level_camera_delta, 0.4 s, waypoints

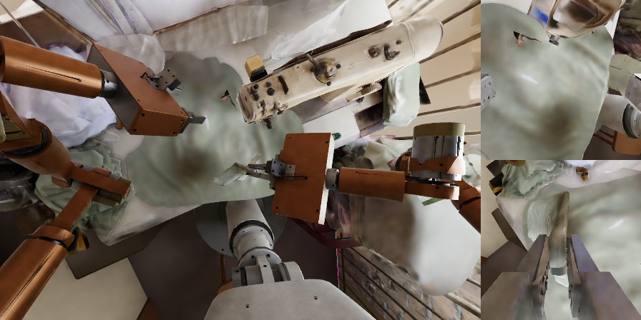R 61 421 -38, -77 64 4, 25 24 94, 8. L -81 418 101, 55 83 4, 60 -36 -71, 84. Camera 680, 8 100 -4, 100 -8 0

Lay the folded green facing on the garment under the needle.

R500500500500500500492 L565499375481552483500
